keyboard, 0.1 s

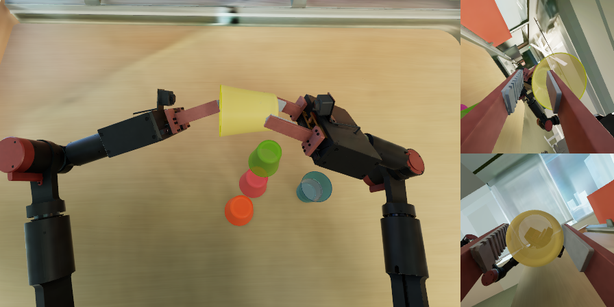R 76 333 188, -93 -32 17, -1 49 87, 57. L -15 361 208, 94 -27 22, -12 -84 -53, 28. Camera 682, 4 94 34, 100 -4 0

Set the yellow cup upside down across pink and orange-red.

R> d5 r1 s2 l1 x41 L> a9 f2 s1 i1 x1
